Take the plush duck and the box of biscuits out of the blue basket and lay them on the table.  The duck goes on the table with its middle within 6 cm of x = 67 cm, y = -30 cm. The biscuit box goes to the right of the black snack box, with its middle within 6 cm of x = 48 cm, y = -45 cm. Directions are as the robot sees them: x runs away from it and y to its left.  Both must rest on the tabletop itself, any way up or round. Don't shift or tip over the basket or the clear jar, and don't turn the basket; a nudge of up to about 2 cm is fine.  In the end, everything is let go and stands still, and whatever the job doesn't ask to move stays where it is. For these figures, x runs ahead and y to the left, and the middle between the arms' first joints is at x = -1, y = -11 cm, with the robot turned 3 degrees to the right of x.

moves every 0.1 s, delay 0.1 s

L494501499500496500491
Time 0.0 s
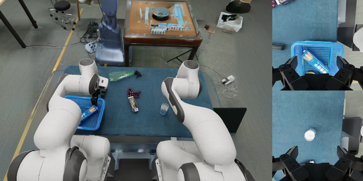C556 R565714378500600504498504400085e561633256 L439721377498600495495494400085e436632263

L488503498501492500491
L475506495501483500494
L463509492502476500500
L451513488503468501500
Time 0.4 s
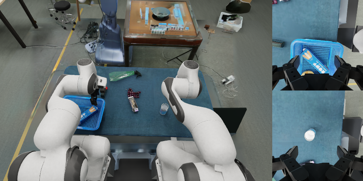C556 R565714378500600504498504400085e561633256 L436721377499600495504495400076e437632263

L444515485503464501500
L441516483503461502500
L441517483504460502500
L442517483504459502500
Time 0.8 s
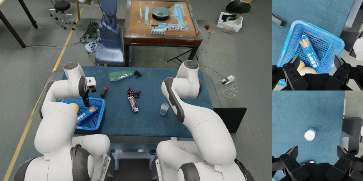C556 R565714378500600504498504400085e561633256 L420724374500600497537497407076e442633262

L443517483503459502500
L443517483503459502500
L442517484503459502500
L442519485502459501500
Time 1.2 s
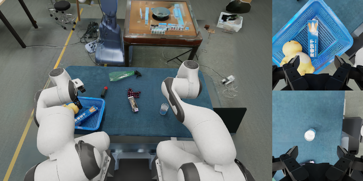C556 R565714378500600504498504400085e561633256 L403727370500600502571501430076e448633263

L442520485502459501500
L443520486501461500500
L445520487501462500500
L452518489500467500500
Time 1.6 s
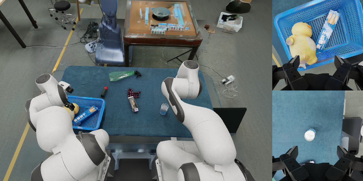C556 R565714378500600504498504400085e561633256 L386731366498600506593504463076e451631269

L457516491499471500500
L467512495499478500500
L474509497499483500500
L483507499498489500500
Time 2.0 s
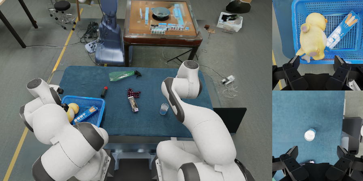C556 R565714378500600504498504400085e561633256 L375734364496600507599504490076e450628275

L489505499498494500500
L493504499498496500500
L494504499498497500500
L495504499
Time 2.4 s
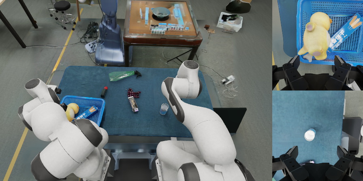C556 R565714378500600504498504400085e561633256 L373735364496600506600504495076e449628278

L495504499
L495503499
L496502499
L498501500
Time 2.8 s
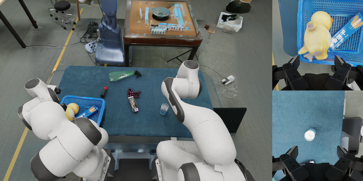C556 R565714378500600504498504400085e561633256 L372736363496600505600504497076e448627279

hold
hold
hold
hold
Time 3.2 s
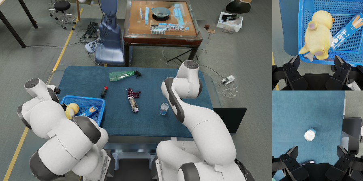C556 R565714378500600504498504400085e561633256 L371736364496600505600504497076e447627280

L501508499
L502516499501500501500
L502531498501499501500
L503543496
L503545495
L503541496
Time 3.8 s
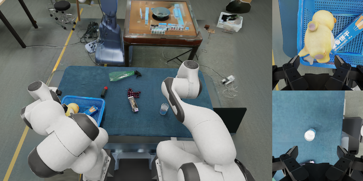C556 R565714378500600504498504400085e561633256 L371743364495600506600505498076e445626283

L501532497
L500525499
L500515499
L501509498
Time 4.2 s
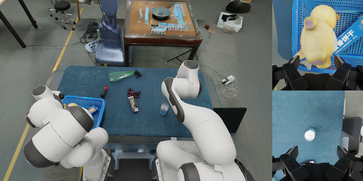C556 R565714378500600504498504400085e561633256 L371752364495600505600505498076e441625288

L502505498
L502502498
L502502498
L502502498
L502502498
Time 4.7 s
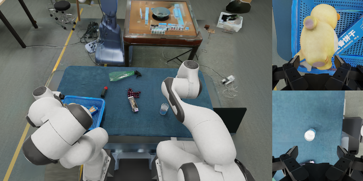C556 R565714378500600504498504400085e561633256 L371753364495600505600505498076e439624290

L503502498
L503501499
L502500500
L502499501
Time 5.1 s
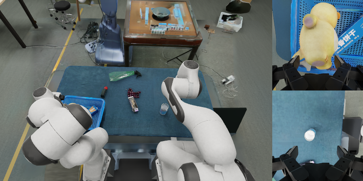C556 R565714378500600504498504400085e561633256 L371754363495600505600505499076e439624290

L501498501
L501498501
L501498501
L501498501
L501498501
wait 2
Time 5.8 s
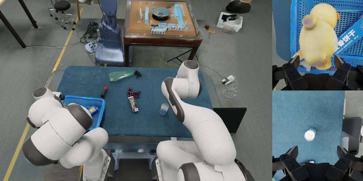C556 R565714378500600504498504400085e561633256 L371754363495600505600505499076e440625289

hold
hold
hold
L501501499500500499460
L501500499500500499460
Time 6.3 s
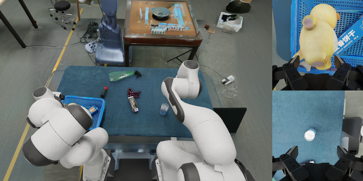C556 R565714378500600504498504400085e561633256 L371753363495600506600505499074e440625289

L500500499500500499460
L500500500500500500460
L501500500500500500460
L501501500500500499460
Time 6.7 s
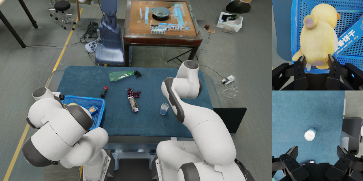C556 R565714378500600504498504400085e561633256 L371753363495600506600505499044e440625289

L501502500500500499460
L501502500500500499460
L501502500500500499460
hold
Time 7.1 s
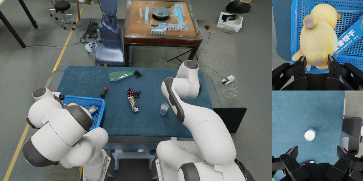C556 R565714378500600504498504400085e561633256 L371753363495600506600505499043e440625289

hold
hold
hold
L500493500
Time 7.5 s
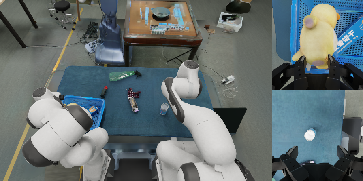C556 R565714378500600504498504400085e561633256 L371753363496600506600505499043e440625288

L500484500
L500464500
L500445501
L499427504
L500416506502500503490
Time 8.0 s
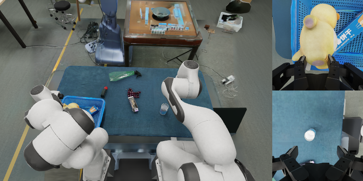C556 R565714378500600504498504400085e561633256 L372747362498600504600502498043e443625285

L503420507502499504490
L505427507502499504490
L506445506502498503490
L505458505501497503490
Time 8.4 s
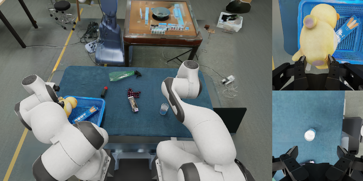C556 R565714378500600504498504400085e561633256 L374727364498600506600502496043e451629275

L501474503500497503490
L499483502500496503490
L497488502500496502490
L496490502500496502490
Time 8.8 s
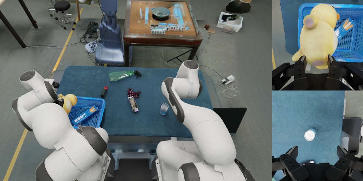C556 R565714378500600504498504400085e561633256 L376721365498600506600503495043e453630272

L496490502500496502490
L496489502500496503490
L496490501500496503490
L497493500499497502490
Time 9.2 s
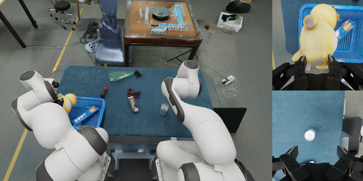C556 R565714378500600504498504400085e561633256 L375720365497600507600503497043e453630272

L497496498
L497499497
L497500497
L497501497
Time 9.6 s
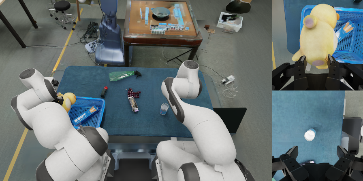C556 R565714378500600504498504400085e561633256 L375718366496600506600504499043e453630272

L498501498
L498501498
L499501499
hold
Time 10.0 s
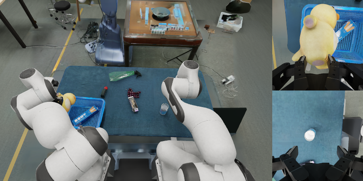C556 R565714378500600504498504400085e561633256 L375718365496600506600504499043e453630272

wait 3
L507502504500501499490
L515502508500502498490
L531503519500503496490
L546504528501503494490
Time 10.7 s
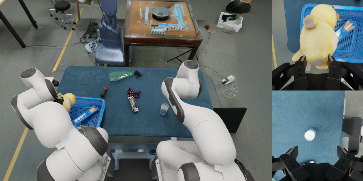C556 R565714378500600504498504400085e561633256 L376718366496600505600505498042e454630272

L563505539501503491490
L573507545501504489490
L578508548501504488490
L579508549500504487490
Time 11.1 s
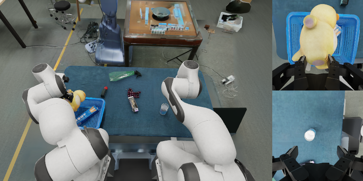C556 R565714378500600504498504400085e561633256 L392719375502600505600498494042e453630273

L578507550500504487490
L577505551499504487490
L577505552499504487490
L577505553499504487490
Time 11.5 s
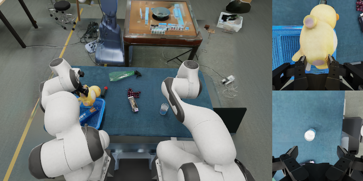C556 R565714378500600504498504400085e561633256 L415722388512599504599488489042e449628277

L577505554499504487490
L576506555500504487490
L576506557500504487490
L576507558500503487490
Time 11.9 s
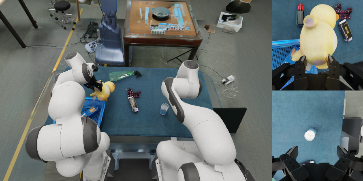C556 R565714378500600504498504400085e561633256 L438723400523597502596477484042e444625286

L576507558500503488490
L576508559500503488490
L577508559500503488490
L577508559499503487490
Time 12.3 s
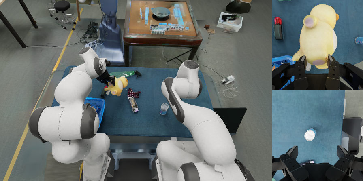C556 R565714378500600504498504400085e561633256 L460724413533594500592468479042e442624300

L578508559499503487490
L578508560499503487490
L578508560500502487490
L579508561500502487490
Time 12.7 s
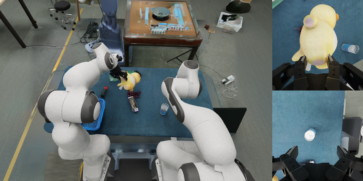C556 R565714378500600504498504400085e561633256 L481725426543590497587458475042e441626317

L579510561499502488490
L580511561499502488490
L579518561499502488490
L579524560499502487490
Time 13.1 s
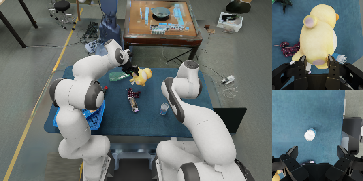C556 R565714378500600504498504400085e561633256 L503727439551586494581449471042e442633334

L572540556499503486490
L566553552499503484490
L551567543499503485490
L539576536500504486490
